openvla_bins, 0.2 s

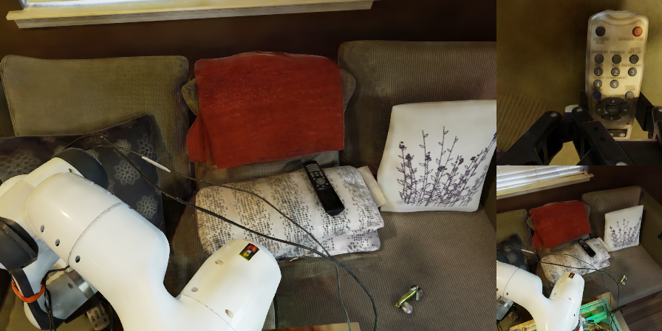R -451 412 1246, 6 68 73, -82 45 -34, 47. Camera 1260, 0 -64 -77

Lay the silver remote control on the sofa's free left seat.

128 131 132 128 128 128 21
